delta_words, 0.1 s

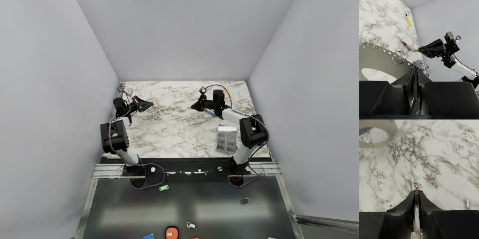R 94 804 569, -88 27 39, 45 21 87, 3. L -187 755 553, 78 5 62, 24 -94 -23, 3. Camera 952, 0 87 50, 100 0 0

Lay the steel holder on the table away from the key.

R left 5 down 33 away 11 tipaway 2 cw 3 tipright 4 close 3 L left 31 down 11 near 7 tipnear 1 ccw 3 tipleft 1 close 3
